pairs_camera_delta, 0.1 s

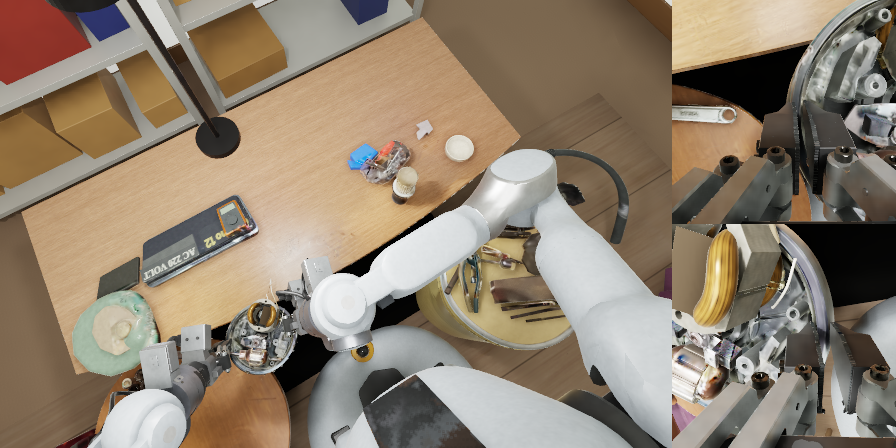R -91 221 775, -34 35 87, 91 -12 40, 11. L -230 250 762, 9 -8 99, 98 -19 -10, 7. Camera 1049, -1 -29 -96

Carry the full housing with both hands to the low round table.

R: position x=-5 y=+17 z=-3 rotation rx=+0.1 ry=+0.1 rz=-0.8 grip=-11 | L: position x=-4 y=+19 z=-3 rotation rx=+0.2 ry=-0.2 rz=-0.3 grip=-7
